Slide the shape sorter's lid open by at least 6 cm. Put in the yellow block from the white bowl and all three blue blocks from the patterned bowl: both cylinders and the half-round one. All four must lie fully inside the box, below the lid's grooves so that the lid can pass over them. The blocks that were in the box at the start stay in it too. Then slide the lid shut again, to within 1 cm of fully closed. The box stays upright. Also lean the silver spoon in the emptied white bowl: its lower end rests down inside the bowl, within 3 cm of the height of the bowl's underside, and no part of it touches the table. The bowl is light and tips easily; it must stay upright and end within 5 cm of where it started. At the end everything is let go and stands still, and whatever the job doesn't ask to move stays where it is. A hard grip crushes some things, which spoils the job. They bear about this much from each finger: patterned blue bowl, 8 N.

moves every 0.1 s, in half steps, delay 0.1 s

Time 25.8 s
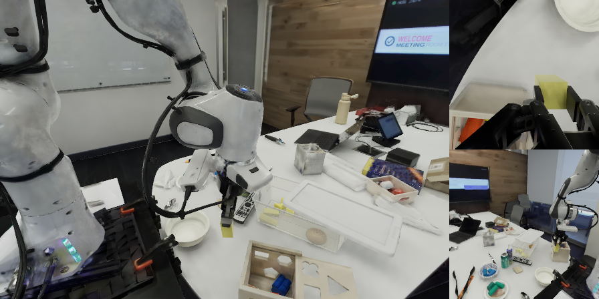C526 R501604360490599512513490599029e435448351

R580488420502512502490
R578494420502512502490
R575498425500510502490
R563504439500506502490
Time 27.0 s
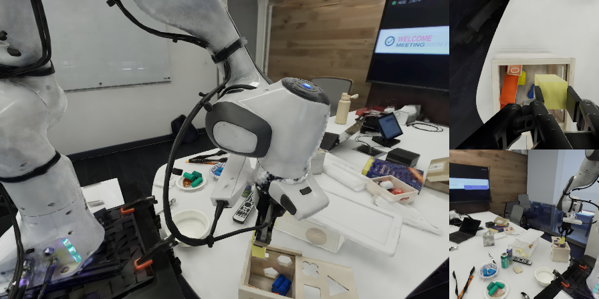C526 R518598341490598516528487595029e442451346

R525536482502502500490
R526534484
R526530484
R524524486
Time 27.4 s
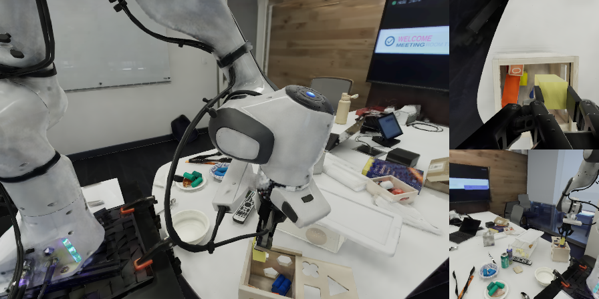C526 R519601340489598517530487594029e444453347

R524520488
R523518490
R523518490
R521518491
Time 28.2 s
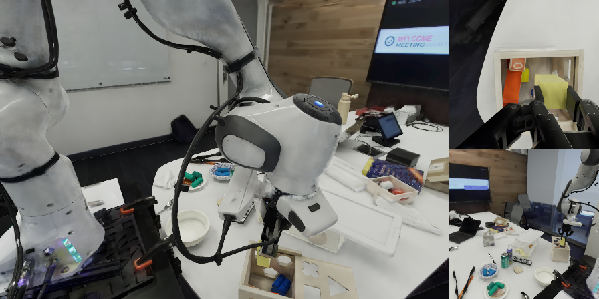C526 R521603338489598518530486594029e448455347

hold
R500496500
R498496500
R496496501
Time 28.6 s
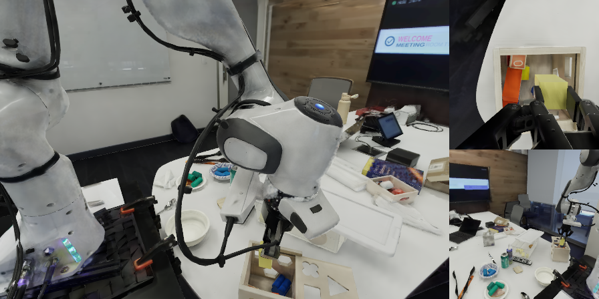C526 R522604338490598517529486595029e449455347

R496496501
R496496501
R496496501
R496496501
R496496501
R496496501
R496496501
R496496501
R494498501
R494500501
R496500499
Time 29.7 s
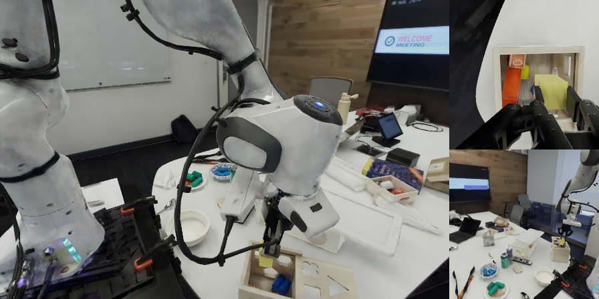C526 R522604338490598517529486595029e448455347

hold
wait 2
R502516502
R505532503
R503558508
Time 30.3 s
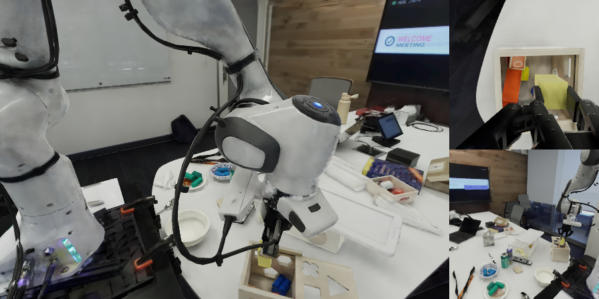C526 R521604338490598518530486594029e448455347

R502582512
R498598514
R498606512
R500602512
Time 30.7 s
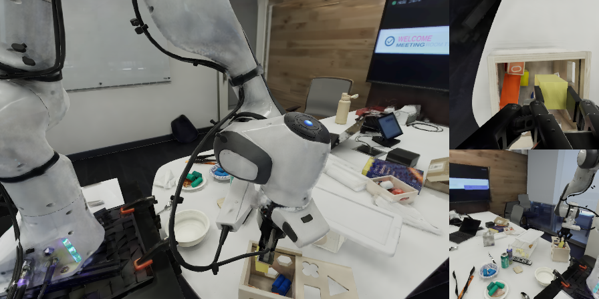C526 R520612340491598518531486594029e453458348

R504592512
R510578511
R513566508
R513556508
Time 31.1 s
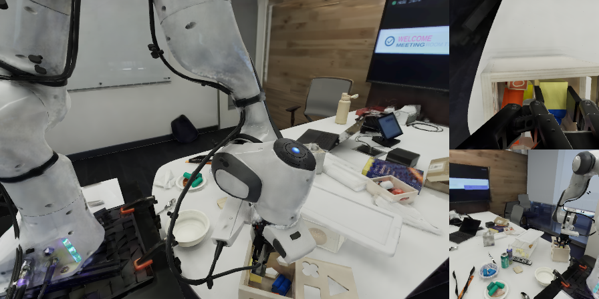C526 R518623342490598517531487594029e460464349

R513548508
R513542508
R513534506
R513534506
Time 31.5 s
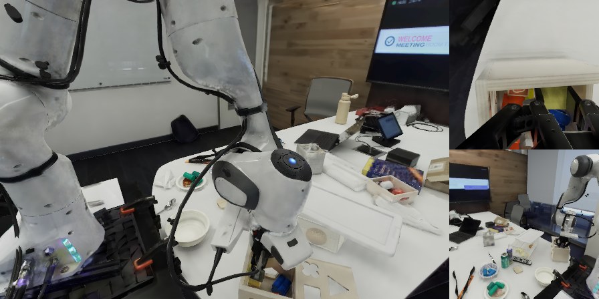C526 R517628342490598517531487594029e463467349

R511534506
R509536509
R509538509
R509532509
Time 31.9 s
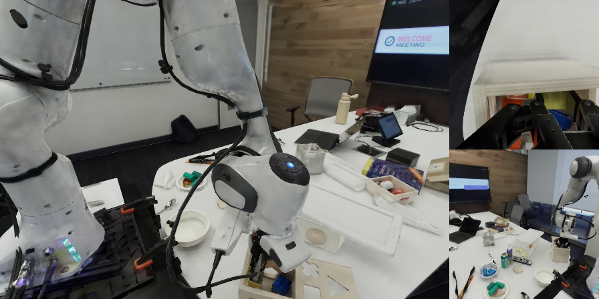C526 R517630342490598517531487594029e464468349

R509528507
R511524506
R511522506
R511520506502498500514
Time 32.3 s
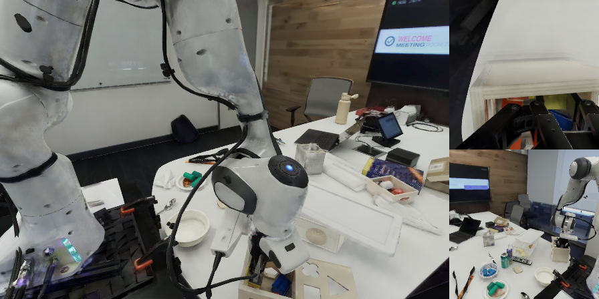C526 R517631343491598517530487594029e465469349

R511520506502498500507
R509518505500498500507
R508514501
R504508501
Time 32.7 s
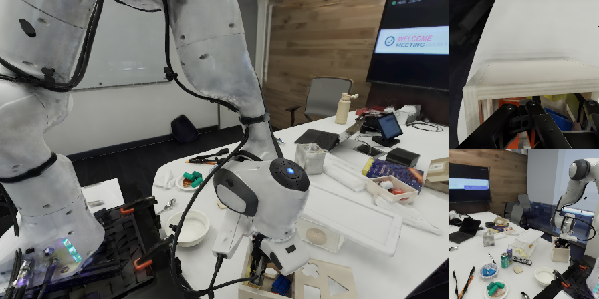C526 R518633343490598517530487595036e467471348

hold
hold
hold
R498496500
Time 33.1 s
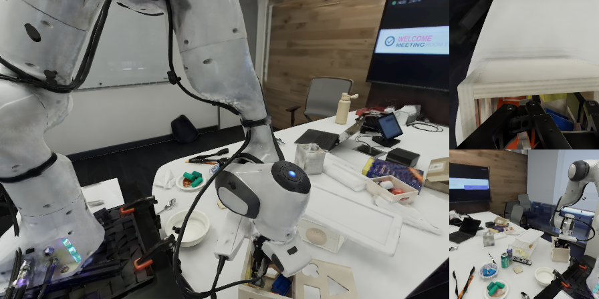C526 R519634343490598517529487595036e468472349

R498496500
R498496500
R498496500
R498496500
R498496500
R498496500
R498496500
R498496500
R498496500
R498496500
R496498501
R496498501
R496498499
R496500499
R496500499
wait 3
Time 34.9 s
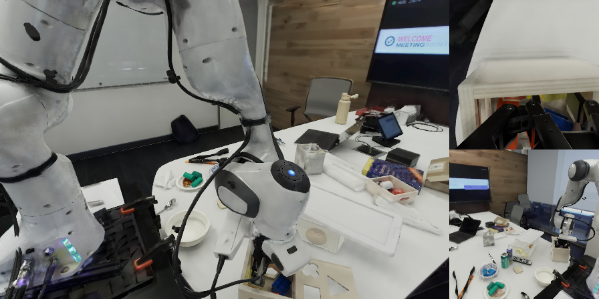C526 R518634343490598517529487595036e467471349

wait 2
R497482496
R497462494
R499444492
R499432494
R497434496502498502500
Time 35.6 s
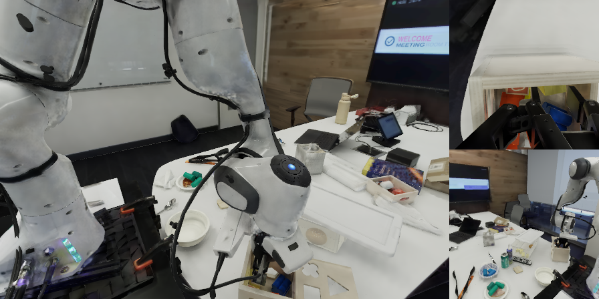C526 R519630342492598516529487595036e465469349

R496442499501496504500
R493440517501492504500
R491436534499486504500
R490444560497484505500
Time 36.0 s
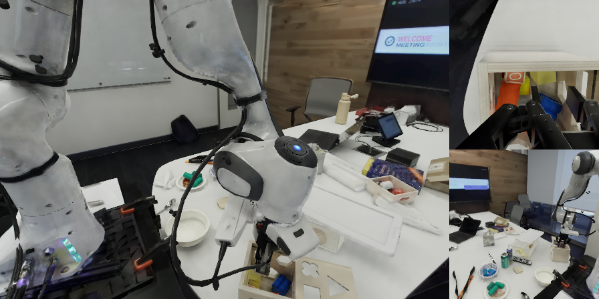C526 R520621343492598517526486595036e459463350

R488452579497482505500
R486470589496482503500
R484482590496482503500
R482492588494482503500
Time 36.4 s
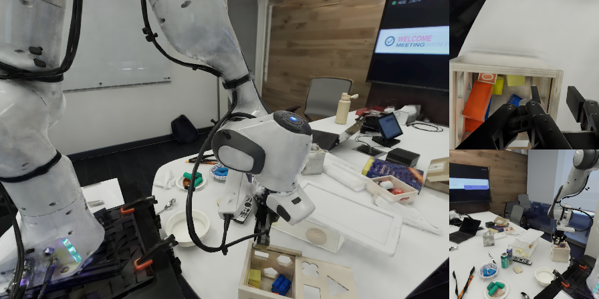C526 R519614355490598515517487598036e453459354

R484496588494482503500
R488498587494482503500
R490496589496482501500
R492496588496482501500
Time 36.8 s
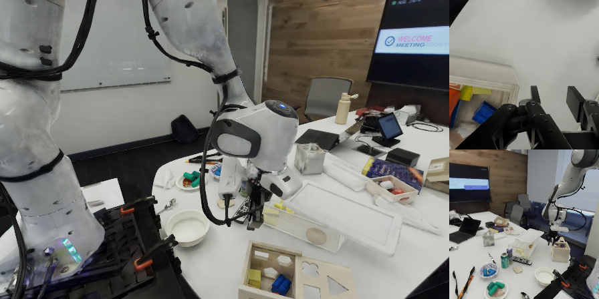C526 R516613369488598512507488599036e451458359

R496496588496482501500
R498496589496482501500
R503496591496482501500
R505498592494482501500
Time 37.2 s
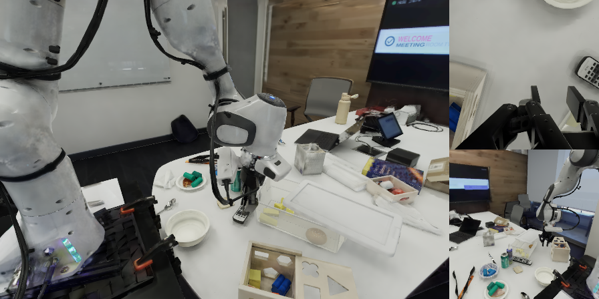C526 R513612383487599510497489599036e449458363

R505498594494482501500
R503502595494484501500
R503506595494484503500
R503510595494482503500
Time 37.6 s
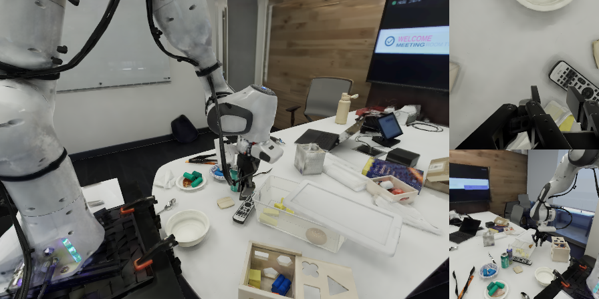C526 R512610398487599508487490599036e447458368

R505512594494482503500
R507512594492482503500
R507514594492482503500
R507514596492482503500
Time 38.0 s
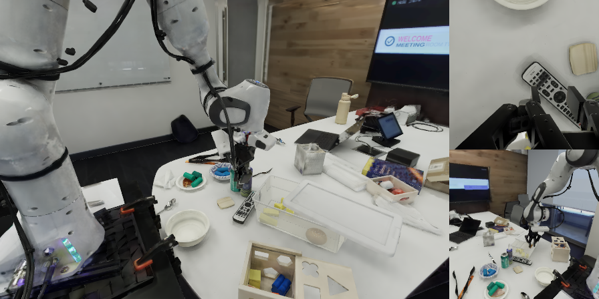C526 R509609412486599506477491597036e446459373

R507514596492482503500
R507516596492482503500
R510516598492482501500
R510516598492482501500
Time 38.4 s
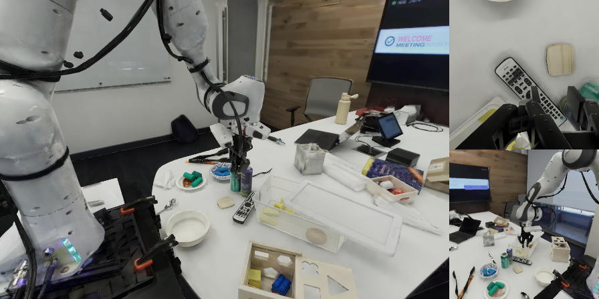C526 R508609427486599503467492594036e446462378

R508516598492482501500
R508518598492484503500
R508518598492484501500
R510518598492484501500
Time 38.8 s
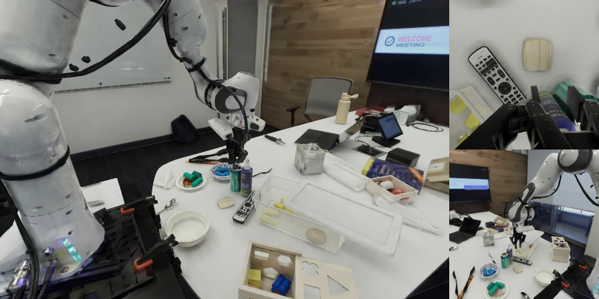C526 R506608441486599501458493590036e446465384

R510518598492482501500
R510520600492482501500
R510522600492482501500
R510526600492484501500
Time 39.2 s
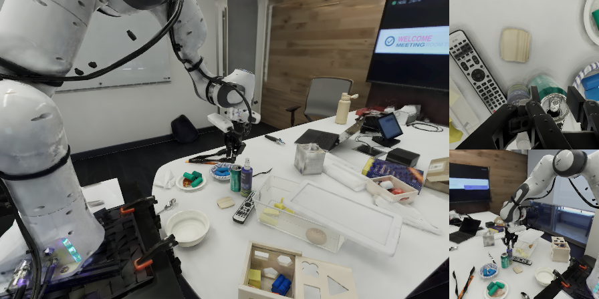C526 R504607456486599498449494586036e446470390

R510530600492484501500
R510536600492484499500
R512542599490484500500
R512550597490484500500
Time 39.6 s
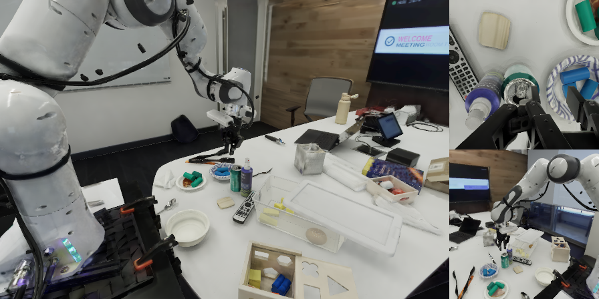C526 R503608470486599496440495580036e447477397

R511558595492484499500
R512570589492484499500
R511580583492482499500
R513594571492482499500
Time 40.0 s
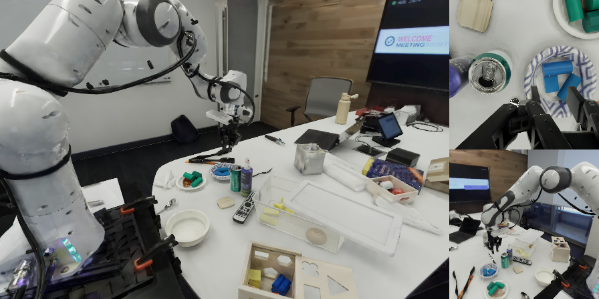C526 R501612483487599492433497574036e447488404

R514598559494484499500
R517586542494486499500
R518578525496488501500
R521568515496488501500
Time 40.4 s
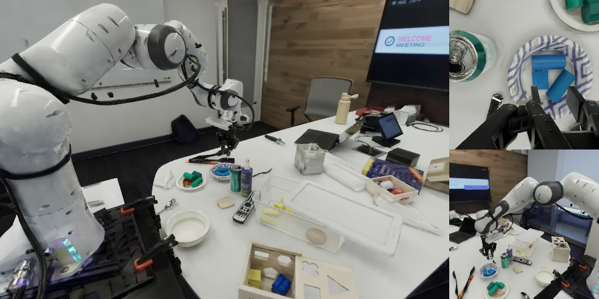C526 R499623492488599489427499569036e448501410

R520560509496490501500
R517556505496492501500
R515550504496492501500
R512542500496494501500
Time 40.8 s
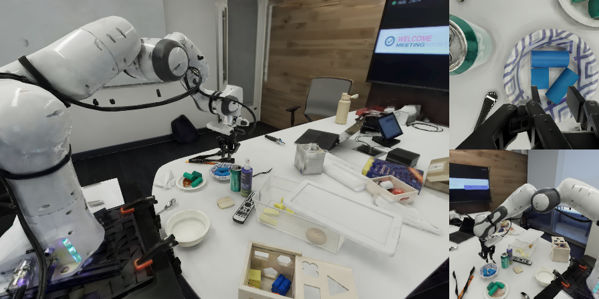C526 R500629494488599489425499566036e449508412

R512540498496494501500
R512538496496494501500
R511540494496494501500
R511542492496496501500
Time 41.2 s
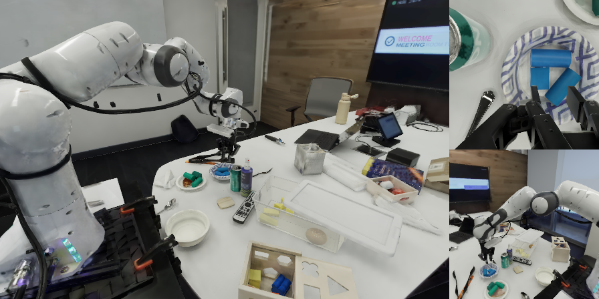C526 R500632495489599488423499564036e449511412

R511536492496496501500
R511532494
R511526494
R511522494
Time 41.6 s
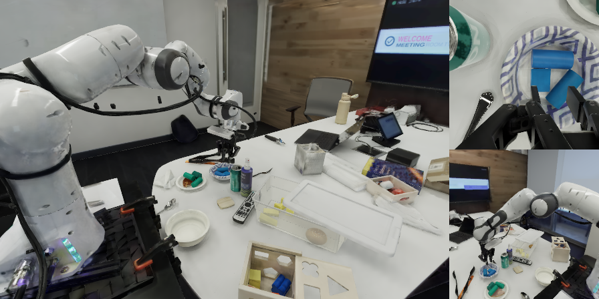C526 R500634495489599488422499563036e449513412

R511522492
R511522492
R509520494
R508514497
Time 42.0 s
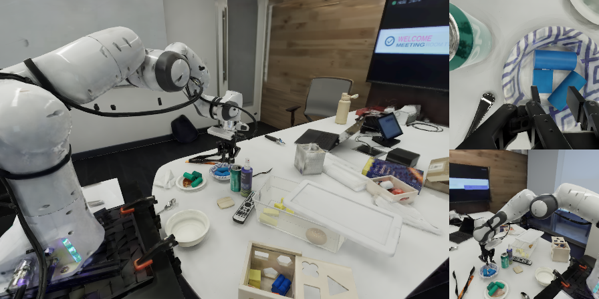C526 R500635494489599487422500562036e450514413

R506506499
hold
R500496502
R498496502
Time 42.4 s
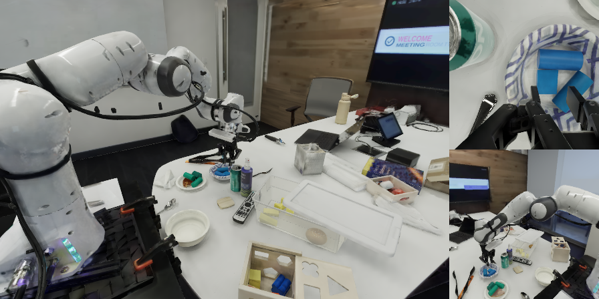C526 R502637494489598487422499562036e450517412

R496498501
hold
hold
hold
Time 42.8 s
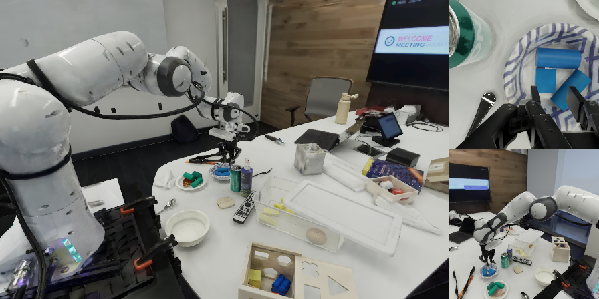C526 R501637494488598487422499562036e450517412

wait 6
R500514500
R500530502498502498500
R500548502
R501556504
R505546507
R508542509
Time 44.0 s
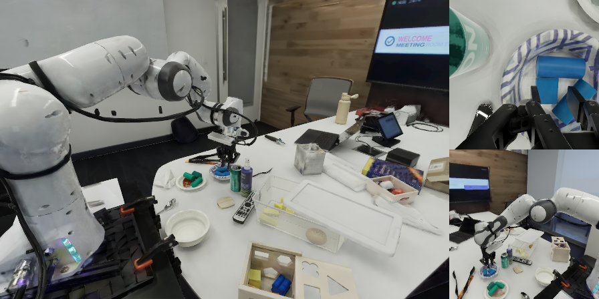C526 R499643492487598485421499562036e450521413

R510534513503504495500
R512528512503504495500
R510526513503504495500
R510522511503504495500
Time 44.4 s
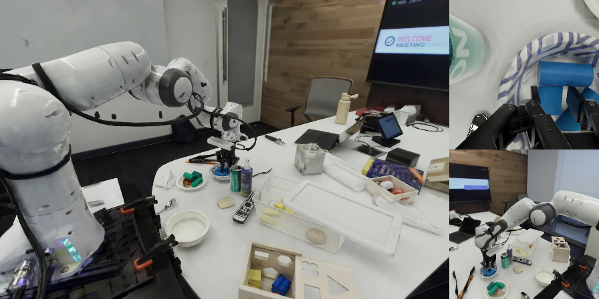C526 R499647491487598484421499562036e450524413

R510522511505504493500
R510520511505504493500
R507522507503504495500
R505522503
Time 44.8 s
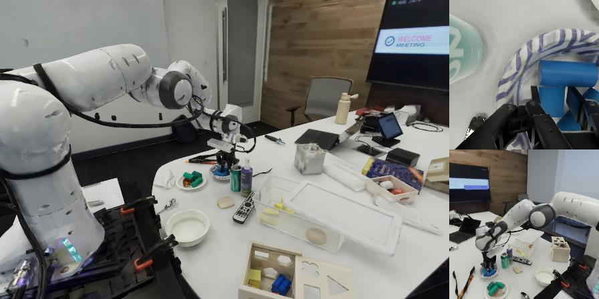C526 R499650492487598485422499562036e450526413

R505520503
R507514505
R509508509
R510506511
